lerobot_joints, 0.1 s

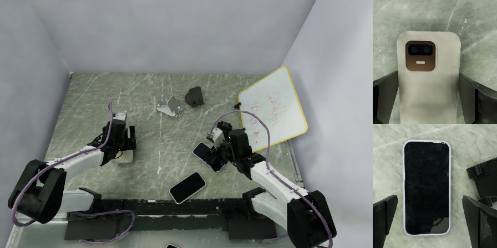R joints 21 57 20 -7 -18 -23, 225 -173 56, 52 54 -67, 76 -64 7, 87. L joints -23 74 27 0 -15 -18, 289 221 42, 71 -1 -71, 2 -100 4, 76. Camera -172 -12 954, 52 -4 -85, -1 -100 4
{"right_j1.pos": 21.1, "right_j2.pos": 57.4, "right_j3.pos": 20.3, "right_j4.pos": -7.3, "right_j5.pos": -18.5, "right_j6.pos": -23.2, "right_grip.pos": 99, "left_j1.pos": -22.6, "left_j2.pos": 74.5, "left_j3.pos": 27.5, "left_j4.pos": 0.0, "left_j5.pos": -15.3, "left_j6.pos": -17.8, "left_grip.pos": 88}

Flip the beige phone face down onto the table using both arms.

{"right_j1.pos": 21.3, "right_j2.pos": 64.2, "right_j3.pos": 20.4, "right_j4.pos": -7.0, "right_j5.pos": -18.0, "right_j6.pos": -22.8, "right_grip.pos": 100, "left_j1.pos": -22.8, "left_j2.pos": 78.8, "left_j3.pos": 28.0, "left_j4.pos": 0.0, "left_j5.pos": -15.5, "left_j6.pos": -17.9, "left_grip.pos": 68}
